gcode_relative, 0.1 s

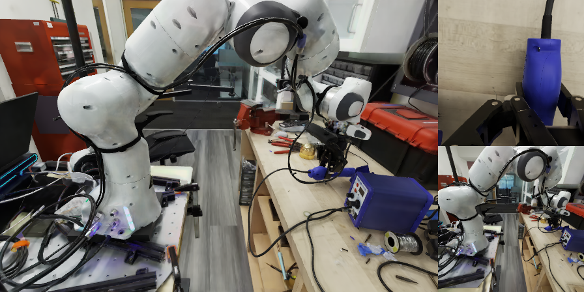R 644 183 39, -10 -3 -99, -11 99 -2, 39. Camera 209 -477 480, 4 89 -45, 100 -4 3

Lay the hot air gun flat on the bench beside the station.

G91 G1 X0.3 Y-0.2 Z-3.1 A-0.1 B-0.1 C0.2 S0.0
